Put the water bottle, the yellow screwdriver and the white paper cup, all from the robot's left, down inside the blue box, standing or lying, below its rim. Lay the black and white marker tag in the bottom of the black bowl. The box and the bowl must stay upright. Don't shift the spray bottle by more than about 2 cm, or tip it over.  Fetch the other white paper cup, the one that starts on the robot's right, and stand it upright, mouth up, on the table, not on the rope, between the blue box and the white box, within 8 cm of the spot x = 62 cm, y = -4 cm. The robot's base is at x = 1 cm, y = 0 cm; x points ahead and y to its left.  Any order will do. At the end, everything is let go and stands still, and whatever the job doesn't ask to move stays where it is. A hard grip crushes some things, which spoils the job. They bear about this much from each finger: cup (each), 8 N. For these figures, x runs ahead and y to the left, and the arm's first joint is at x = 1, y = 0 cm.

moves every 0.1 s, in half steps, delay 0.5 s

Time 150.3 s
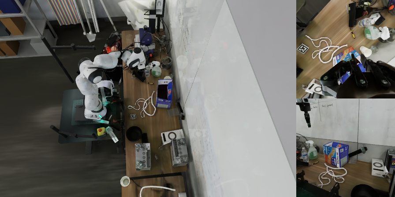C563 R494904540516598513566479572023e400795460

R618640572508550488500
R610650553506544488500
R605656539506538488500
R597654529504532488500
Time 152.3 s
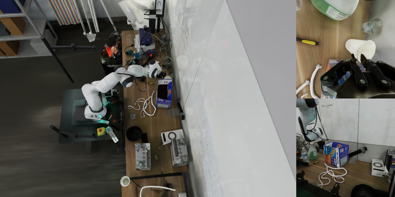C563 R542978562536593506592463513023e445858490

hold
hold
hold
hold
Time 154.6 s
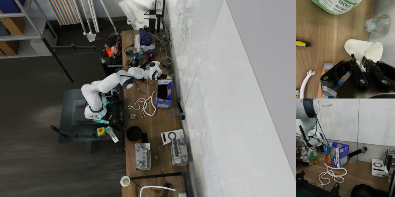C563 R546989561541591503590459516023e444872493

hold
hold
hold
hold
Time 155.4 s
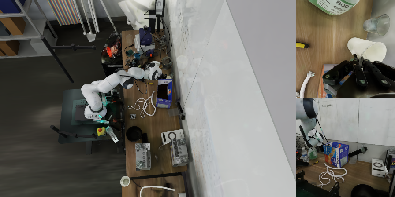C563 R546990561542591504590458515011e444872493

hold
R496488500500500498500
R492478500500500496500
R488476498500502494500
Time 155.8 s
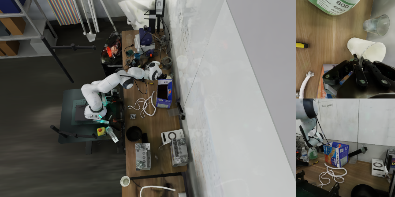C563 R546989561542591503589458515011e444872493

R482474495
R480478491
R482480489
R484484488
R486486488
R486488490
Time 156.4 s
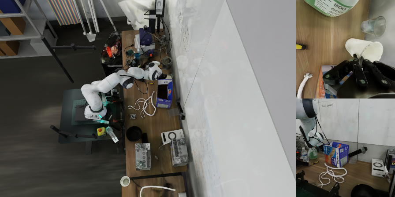C563 R547988563546589505588454514011e443872494

R486490490
R486492490
R486496492
R488500494
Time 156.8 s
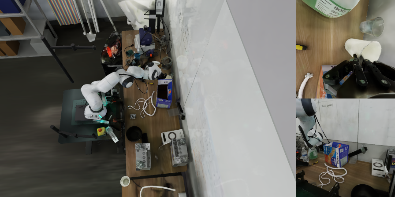C563 R547987563546589504588454514011e443870494

R492504496
R498504498
R502504500
R504502502
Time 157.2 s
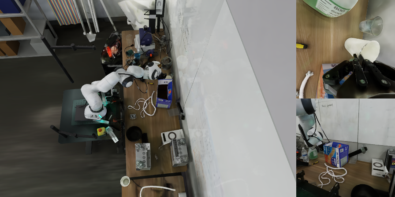C563 R546985562545589504588454514011e443868494

R504502504
R504502504
R504502504
R504502504
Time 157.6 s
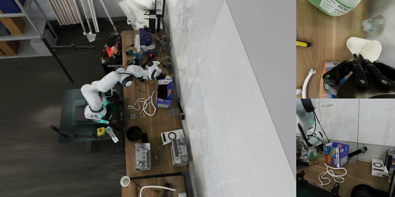C563 R544985561545589503588455514011e443866494

R504502504
R504502504
R504502504
R506512502500500508500
R510522500497500518500
R510530498497500520500
R512534498497500520500
R510530496500498514500
R506524498500498510500
R502518500500500508500
R500512500500500508500
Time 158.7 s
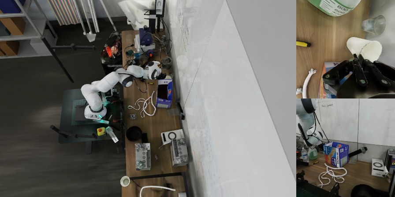C563 R545986561541591502590459515011e443868494

R498508498500500508500
R498508498500500508500
R498506496500500506500
R500506496
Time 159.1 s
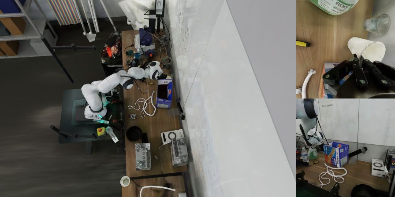C563 R546989561539592502591461515011e444872492

R500504498
hold
hold
hold
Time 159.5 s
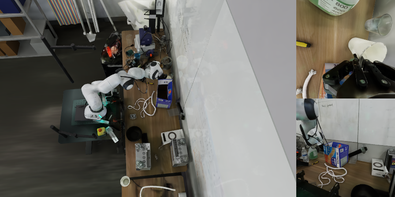C563 R546989561537593502592464515011e444874492

hold
R500496500500500494500
R502494500502500488500
R504488500503498482500
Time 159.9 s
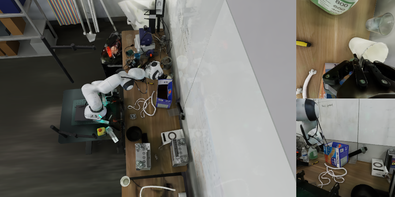C563 R546990561536593502592464515011e445875492

R502484498503500478500
R498476496501500480500
R494468494501500482500
R492468492500500488500
R492470490500502492500
R492476488
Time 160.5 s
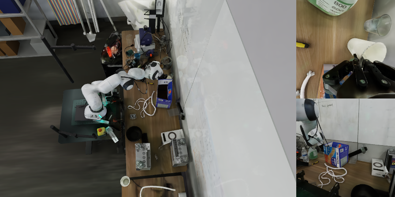C563 R548990562541591504590459515011e444874493

R492480488
R492484490
R490486492
R488492490
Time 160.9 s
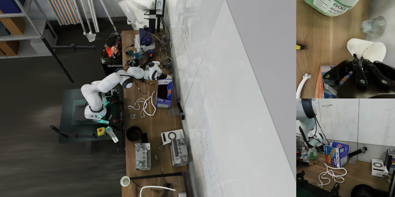C563 R548988563546589504588454515011e443873494

R484500488
R482510487
R486514490
R492512496
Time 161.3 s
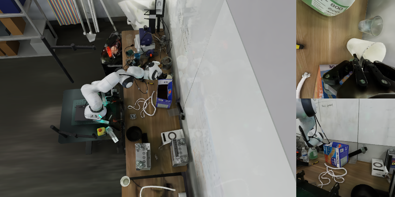C563 R549986563548588505587452515011e443870495

R498508500
R502502502
R504500504
R504500504
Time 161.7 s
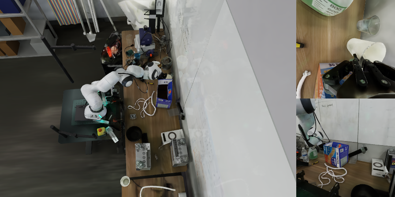C563 R547985561548588504587452514011e442868495

R504500504
R504500504
R504500504
R506500504
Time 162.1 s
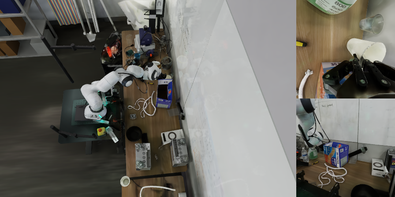C563 R546985561547588504587453514011e442867495

R504500502
R504502502
R502504500
R502504500
R502504500
R486502502
R468500501500498502500
R438498500500494504500
R412492497500494504500
R390484489498488506500e453402537
R377476480498484506500e445388538
R365472470498474508500
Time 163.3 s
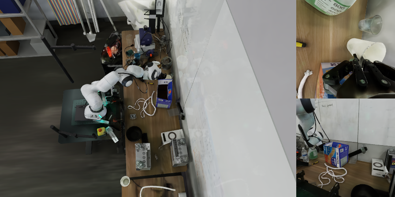C563 R546985562548588504587452515011e442866496

R357474460500464510500
R354476448500456510500
R354478440500450510500e468398491
R362480428498446510500
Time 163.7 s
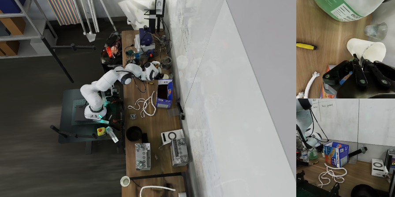C563 R536987564547588508585452520011e438861499

R370480422496446510500
R389480411494448510500
R407480403494452510500
R429486406494460510500
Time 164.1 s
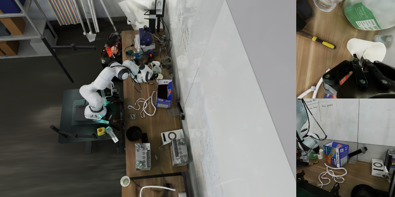C563 R518986562542589518581454537011e434851501

R441492414494466512500
R452500441494476512500
R461504463496484510500
R473498479496490508500
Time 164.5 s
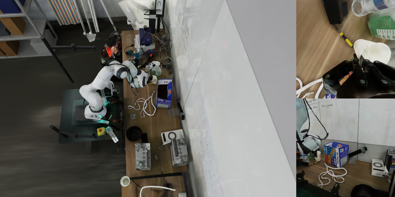C563 R503987552533591526570458558011e434844498

R478494489496494504500
R482490495496496502500
R486488496
R486488496496496502518
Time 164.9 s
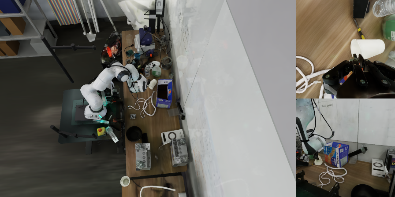C563 R498989541525593527563463568011e439841491

R486488496496496502518
R488488494496498502515
R494490492498500502507
R498492490
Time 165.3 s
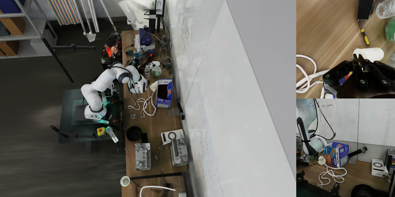C563 R497990541524593528563464569011e440841488

R500496492
R500500496
hold
R500504504
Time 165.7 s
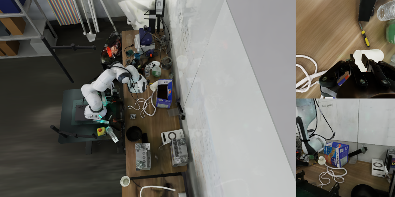C563 R495989541523594526562465570029e440840487

R500504504
R502504504
R498488498
R494472492
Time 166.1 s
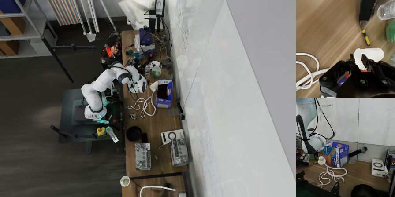C563 R495988539523594526562465570029e441838486

R494450494494494502500
R496434494490490506500
R510436508480482513500
R526446517473474517500
R533462527467468523500
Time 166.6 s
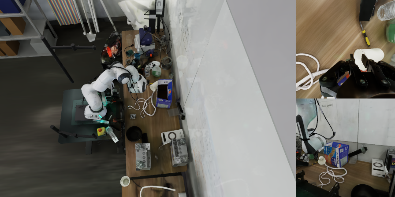C563 R495988540522594526562465570029e441837483

R539480543467466527500
R530498553473472525500
R524514557481478523500
R517528545491488518500
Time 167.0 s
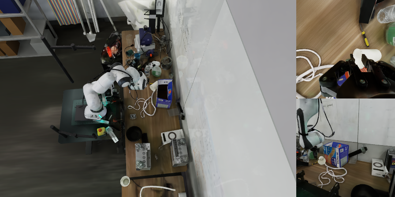C563 R495980540517597517558476578029e444833474

R513534530498496512500
R511534522502500508500
R507530518502502506500
R505522518502504504500
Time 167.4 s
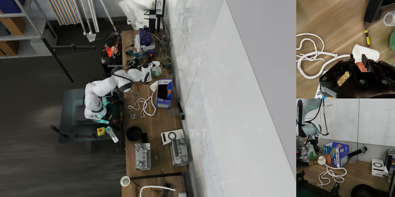C563 R499972543505600501545497589029e447833466

R503518518504504504500
R504516516
R504512510
R506508502
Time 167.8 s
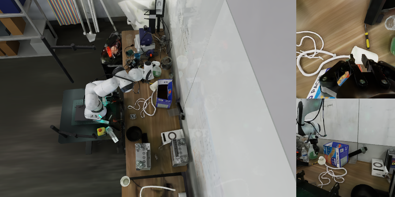C563 R500975545501600499542501591029e448837467

R504504498
R504500496
hold
hold
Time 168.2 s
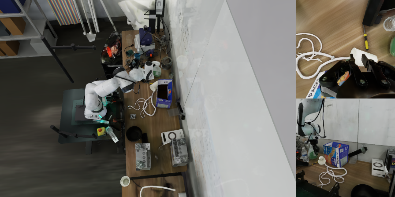C563 R500976547499600500543500590029e449839468

hold
hold
hold
hold
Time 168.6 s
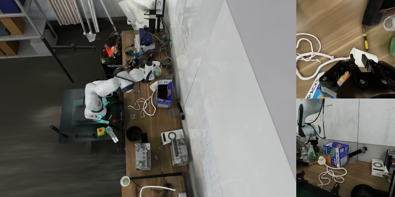C563 R501977547499600500543500590029e449840469

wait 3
Re483482524
Re469472547
R496496498e456462569
R494492500e446460578
R492490500e442464580
R494494498
R496500494
R498506492
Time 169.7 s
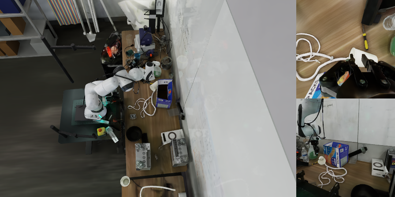C563 R502978547499600501544499590029e446838474

R502512492
R502510496
R500506504
R498504510
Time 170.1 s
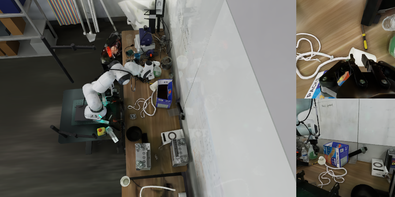C563 R501975548501600499543500590029e440834483

R498504510
R500504510
R500504510
R500504508
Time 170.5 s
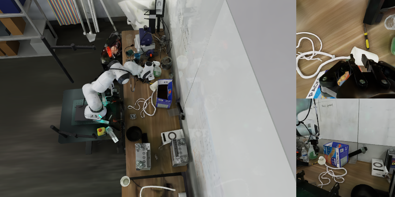C563 R501976546500600500543500590029e439833483

R502504506
R504504504
R504504504
R504502502
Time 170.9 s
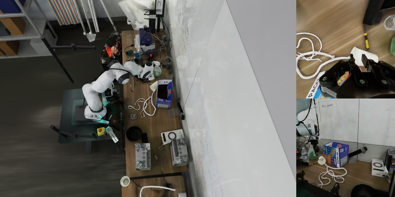C563 R501976546500600500543500590029e439833483

R504502502
hold
hold
hold
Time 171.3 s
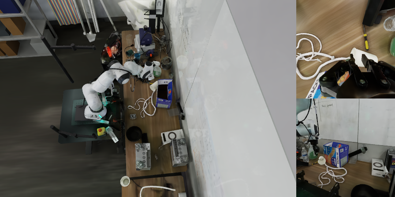C563 R501977547500600500543500590029e439834484

hold
hold
R502512486508506492475
R507524474516512484475
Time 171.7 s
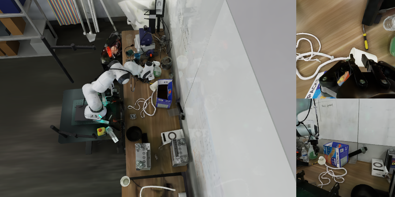C563 R501977547500600501543500590029e440834484

R509540456527520477478
R508550438533526471487
R506556432537528469500
R504558434539528469500
R499562454533524473500
